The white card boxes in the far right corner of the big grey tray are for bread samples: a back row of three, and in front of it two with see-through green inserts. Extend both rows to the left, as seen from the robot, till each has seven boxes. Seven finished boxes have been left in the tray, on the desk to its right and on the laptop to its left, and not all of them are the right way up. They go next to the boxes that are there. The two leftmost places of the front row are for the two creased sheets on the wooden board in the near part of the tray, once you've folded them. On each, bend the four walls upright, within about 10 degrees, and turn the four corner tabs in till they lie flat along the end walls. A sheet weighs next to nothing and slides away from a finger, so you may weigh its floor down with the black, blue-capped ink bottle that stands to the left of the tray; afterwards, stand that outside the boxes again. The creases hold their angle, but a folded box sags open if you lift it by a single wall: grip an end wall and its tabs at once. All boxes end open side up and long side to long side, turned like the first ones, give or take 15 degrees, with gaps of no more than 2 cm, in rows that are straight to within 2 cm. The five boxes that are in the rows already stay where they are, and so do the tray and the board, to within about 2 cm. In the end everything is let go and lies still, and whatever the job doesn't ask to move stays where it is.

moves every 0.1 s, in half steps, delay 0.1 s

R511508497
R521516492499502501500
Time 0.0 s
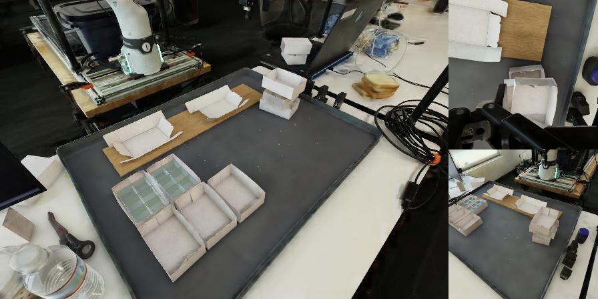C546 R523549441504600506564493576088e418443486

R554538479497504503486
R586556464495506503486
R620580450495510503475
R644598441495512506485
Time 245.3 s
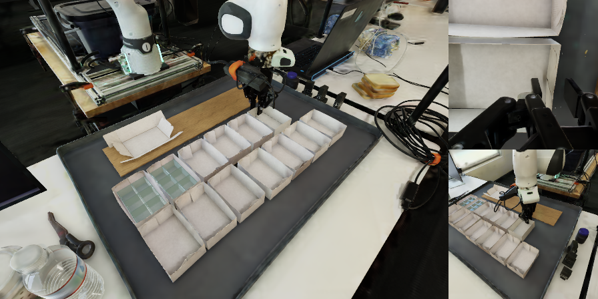C546 R526611409500600500433500574030e457463454

R460432491501522501500
R433446485500538500500
R387468474500564500508
R355482467501584501508
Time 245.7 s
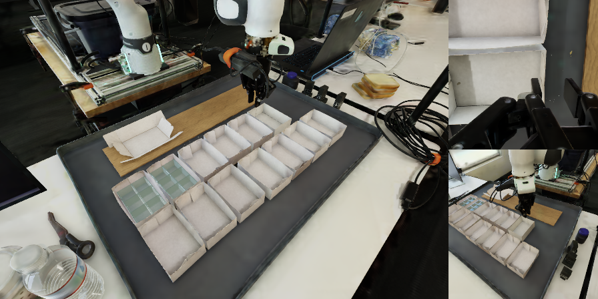C546 R521602407500600501442500581031e451458457

R334488461500598500511
R329486454499606499505
R327484453497610497509
R330482455497610497505
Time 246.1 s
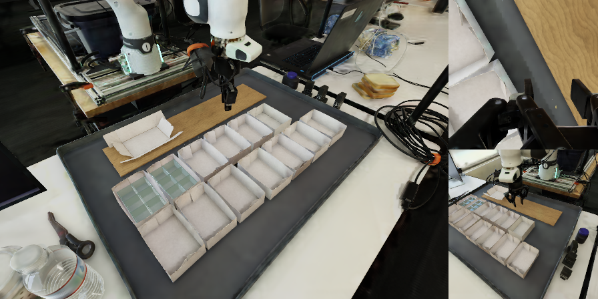C546 R497601401499600503486497599043e442453459

R333482455497610497510
R335482454496610496505
R347482454496604496508
R360482455497596497500
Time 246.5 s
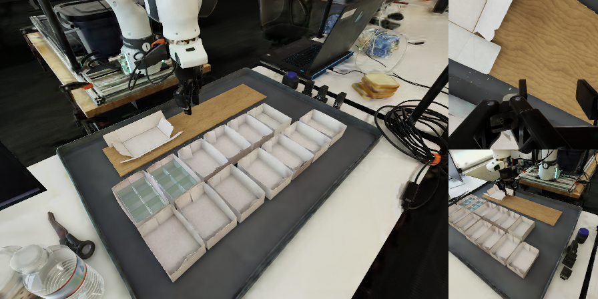C546 R470600394500600504540496592053e431449461

R396484463496574499500
R429486468496556499500
R465490479494534500500
R488494484494520500500
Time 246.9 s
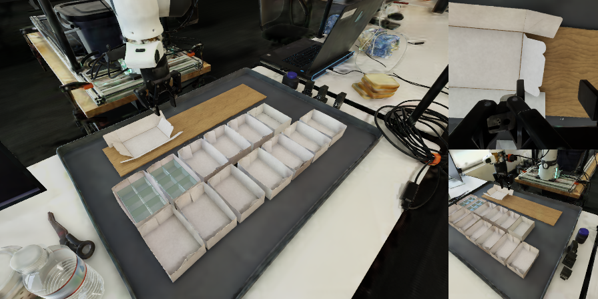C546 R453598390502600504570496571057e424447462

R498496485494510500500
R499496483494506500500
R499496483494504500500
R499496483494504500500
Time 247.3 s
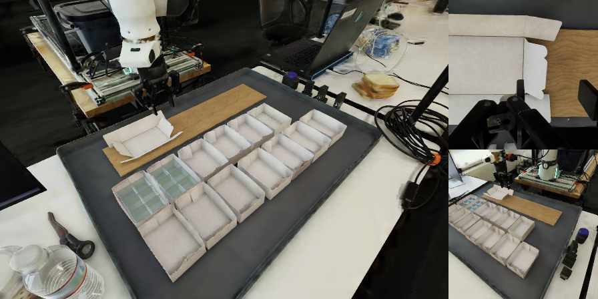C546 R452598390502600504573495568057e423447462

R498496485496504502500
R498498487
R498498490
R500500494
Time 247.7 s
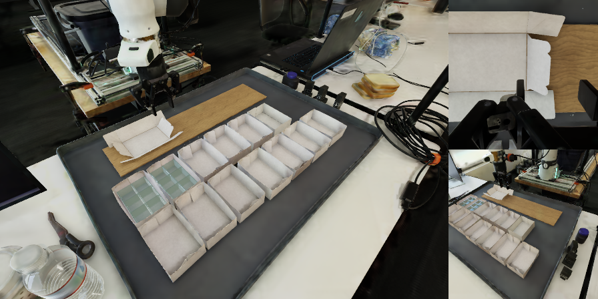C546 R452597389502600502575497566057e423447462

R501500496
R501500496
hold
hold
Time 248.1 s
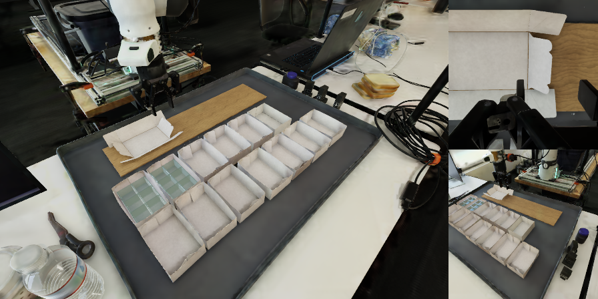C546 R452597389502600502575497566057e423447462

hold
hold
hold
hold
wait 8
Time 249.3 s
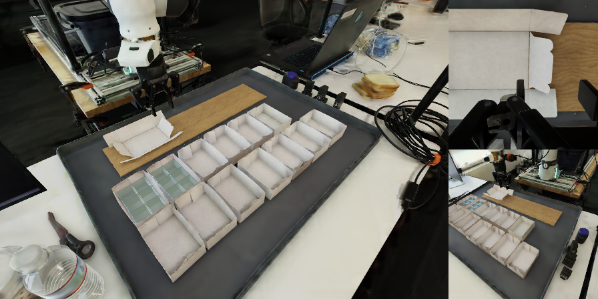C546 R452597388502600502575497567057e424447462

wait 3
R499514501
R499530501
R500556500
R501576496
R500588492
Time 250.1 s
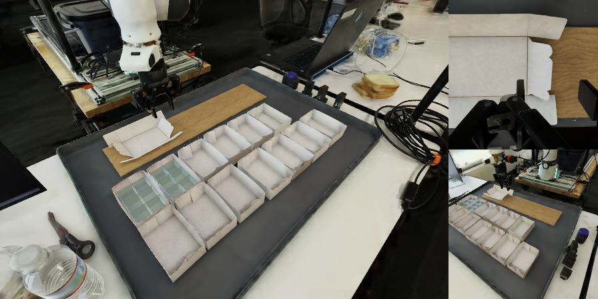C546 R452601390502600504575496566057e426448459

R497590489
R495576485494496500500
R495558485494496500500
R495534485493498499500
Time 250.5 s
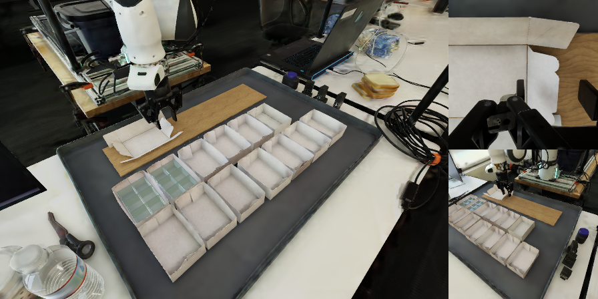C546 R452612390501600505575496566057e434453451

R496516486493498499500
R498502490494500497492
R498494493494500497492
R497492495494500497476
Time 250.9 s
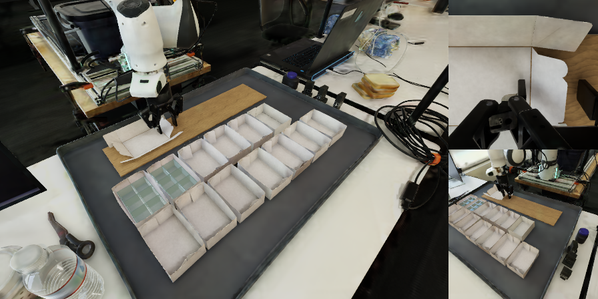C546 R452616390501600505574496567051e436456448

R496490499494498497482
R488480492494498497469
R480472490496498499480
R475472486496498499477
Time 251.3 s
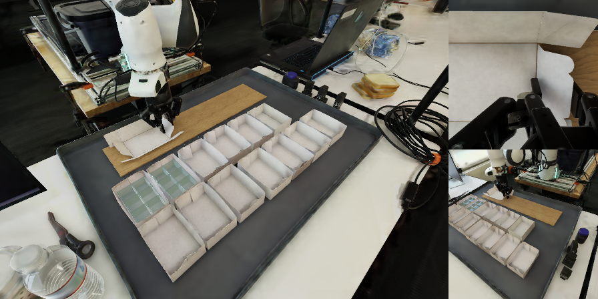C546 R451615388501600504575497566027e435455448

R474470484496498499483
R483476492497498497487
R490480499500498497493
R495482503500496497495
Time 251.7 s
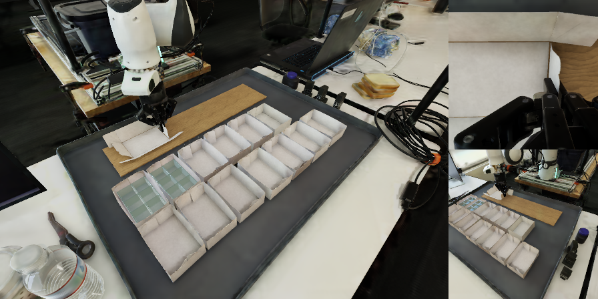C546 R449613386501600502575498566003e434455448

R495484503
R495484503
R495484503
R495486503
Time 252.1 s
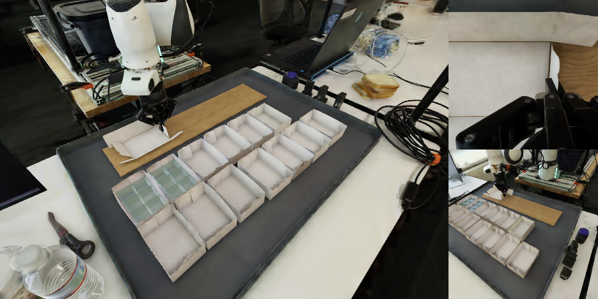C546 R448613386501600502574498567002e434454449

R496488504
R496494507
R498498509
R499502507500502500524
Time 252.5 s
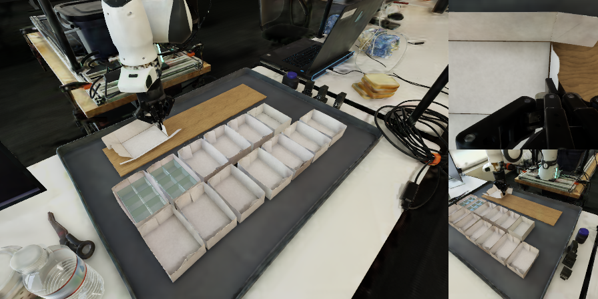C546 R448611386502600502574497567002e433453450

R500502503500502500524
R501502499499502501522
R503502497497502500512
R503502497
